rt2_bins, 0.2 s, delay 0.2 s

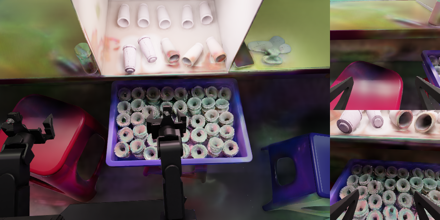R 442 -215 3, 91 2 -42, 3 -100 0, 85. L 445 233 -2, 92 0 -38, -1 -100 -1, 99. Camera 107 -176 750, 42 -5 -91, -5 -100 3

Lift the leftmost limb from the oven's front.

0 142 143 139 128 139 128 92 128 128 128 128 128 128 2
